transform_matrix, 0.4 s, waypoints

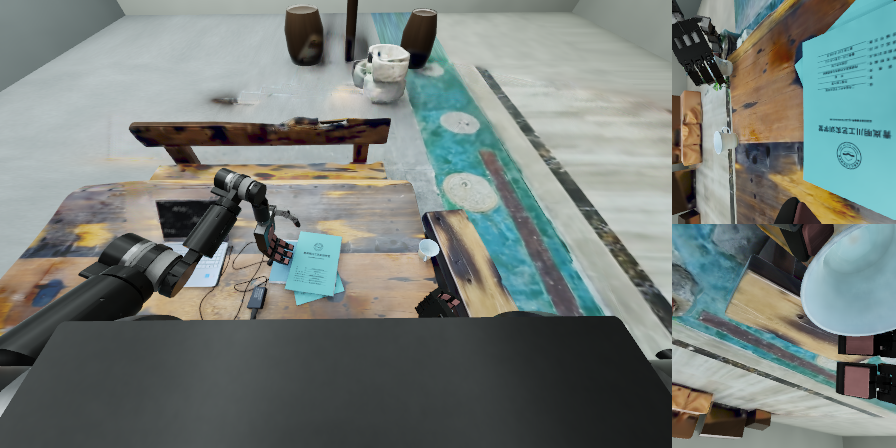R 256 -410 70, 22 11 -97, 88 -44 15, 50, tips -31 90 161, -13 156 181, -31 166 147, -32 181 117. L 579 166 176, 73 -39 -56, 64 9 77, 117, tips -34 -92 164, 53 -218 212, 48 -244 186, 48 -262 154. Base. Camera 112 2 963, 55 0 -84, -1 -100 0
right matrix: 0.414 0.884 0.219 0.256 0.890 -0.443 0.109 -0.410 0.194 0.149 -0.970 0.070; gripper: 0.050; thumb: -0.031 0.090 0.161; index: -0.013 0.156 0.181; middle: -0.031 0.166 0.147; ring: -0.032 0.181 0.117
left matrix: 0.254 0.637 0.728 0.579 0.915 0.086 -0.394 0.166 -0.313 0.766 -0.561 0.176; gripper: 0.117; thumb: -0.034 -0.092 0.164; index: 0.053 -0.218 0.212; middle: 0.048 -0.244 0.186; ring: 0.048 -0.262 0.154
base: 0.000 0.000 0.000

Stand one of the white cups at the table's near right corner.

right matrix: 0.414 0.884 0.218 0.256 0.888 -0.445 0.116 -0.409 0.199 0.146 -0.969 0.066; gripper: 0.074; thumb: -0.030 0.090 0.161; index: -0.011 0.170 0.194; middle: -0.016 0.192 0.168; ring: -0.015 0.210 0.139
left thumb: -0.034 -0.091 0.164; index: 0.054 -0.218 0.212; middle: 0.049 -0.244 0.186; ring: 0.047 -0.262 0.154
base: 0.000 0.000 0.001
